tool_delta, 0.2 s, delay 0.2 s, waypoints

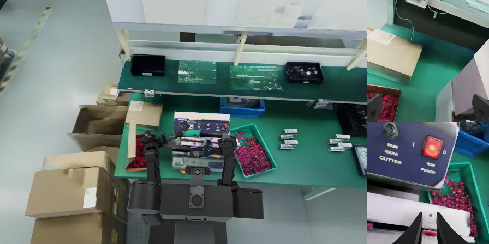R 271 1206 591, 19 74 65, 95 -32 8, 15. L -159 1221 633, 4 36 93, 95 -29 7, 99. Camera 1502, 1 86 51, 100 -1 0

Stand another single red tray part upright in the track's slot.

R504504494500500499495 L501498499500500500499
